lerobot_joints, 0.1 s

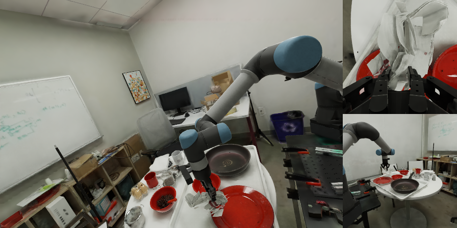R joints -178 -38 67 -118 -90 -7, 771 160 146, -2 0 -100, 16 -99 0, 27. Camera 795 666 650, 2 -98 -21, -93 6 -35
{"j1.pos": -178.1, "j2.pos": -37.6, "j3.pos": 66.5, "j4.pos": -118.2, "j5.pos": -89.9, "j6.pos": -7.5, "grip.pos": 32}

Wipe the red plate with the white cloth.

{"j1.pos": -179.3, "j2.pos": -47.0, "j3.pos": 87.0, "j4.pos": -129.8, "j5.pos": -90.2, "j6.pos": -17.1, "grip.pos": 0}
